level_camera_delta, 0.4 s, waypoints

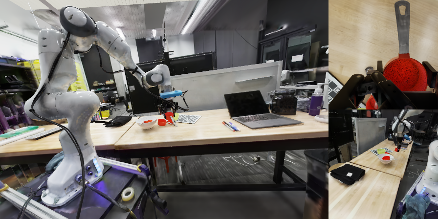R 8 236 758, 4 100 -3, -97 3 -25, 62. Camera 342, -3 23 97, 99 13 0

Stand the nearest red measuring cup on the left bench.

R486476496503502504460
